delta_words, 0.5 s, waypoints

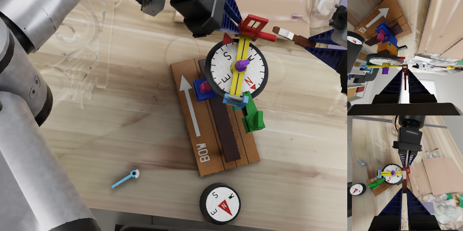R 277 570 206, -51 78 36, 33 -21 92, 13. L 187 663 267, 65 73 -20, 22 8 97, 17. Camera 847, 12 98 16, 99 -12 0

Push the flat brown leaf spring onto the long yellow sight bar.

R right 45 down 106 away 28 tipnear 15 ccw 7 tipleft 4 close 13 L right 0 tipaway 0 close 7
